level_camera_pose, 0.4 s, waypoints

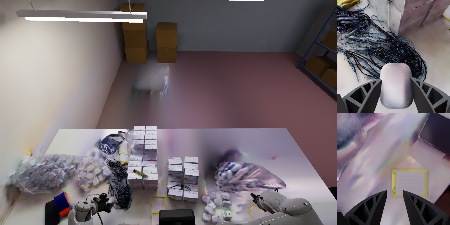R 632 1199 322, 20 96 18, 67 0 -74, 25. L -360 1214 341, 34 83 45, 85 -7 -52, 45. Camera 1320, 2 71 71, 100 -3 0
R658800330520596518567500426025 L410804335534583545585493448045

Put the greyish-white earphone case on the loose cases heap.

R658800330519596518567500426024 L438797330553583515544488411000
